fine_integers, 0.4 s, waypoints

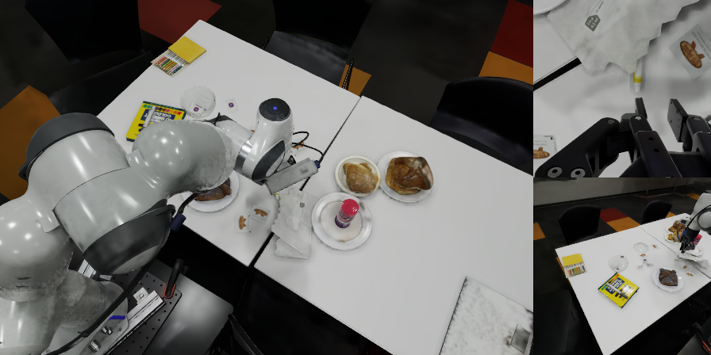R 533 -212 101, 0 -1 -100, -83 56 -1, 28. Camera 101 -429 1072, 40 22 -89, 50 -87 1
53304,-21200,10086,14667,-27694,168,2764

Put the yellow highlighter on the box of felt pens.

54180,-21264,9721,14982,-27670,17,2814
